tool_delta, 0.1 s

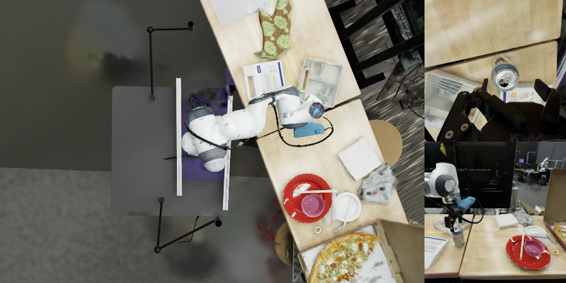R 454 1845 107, -1 100 -2, -99 -1 -15, 88. Camera 1988, 3 100 -1, 100 -3 0

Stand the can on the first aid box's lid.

R496492508501498498499
